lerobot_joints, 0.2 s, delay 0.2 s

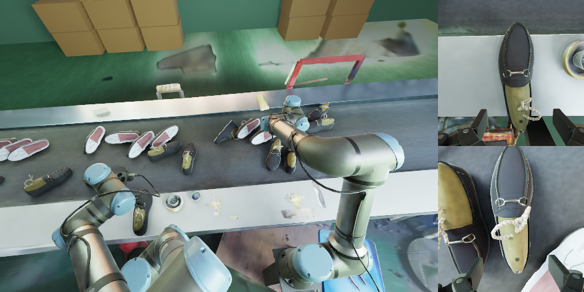R joints -87 -120 -89 -60 89 210, 667 -412 76, 0 1 -100, 46 89 1, 87. L joints -45 -61 -138 -72 92 45, 276 406 140, 0 0 -100, 0 -100 0, 87. Camera -69 3 978, 63 -2 -78, -8 -100 -3
{"right_j1.pos": -87.0, "right_j2.pos": -120.2, "right_j3.pos": -88.5, "right_j4.pos": -60.4, "right_j5.pos": 88.7, "right_j6.pos": 210.1, "right_grip.pos": 100, "left_j1.pos": -44.8, "left_j2.pos": -60.7, "left_j3.pos": -137.8, "left_j4.pos": -72.0, "left_j5.pos": 91.5, "left_j6.pos": 44.8, "left_grip.pos": 100}

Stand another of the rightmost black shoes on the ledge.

{"right_j1.pos": -86.0, "right_j2.pos": -118.7, "right_j3.pos": -93.7, "right_j4.pos": -56.8, "right_j5.pos": 88.7, "right_j6.pos": 211.5, "right_grip.pos": 100, "left_j1.pos": -44.8, "left_j2.pos": -60.7, "left_j3.pos": -137.8, "left_j4.pos": -72.0, "left_j5.pos": 91.5, "left_j6.pos": 44.8, "left_grip.pos": 100}
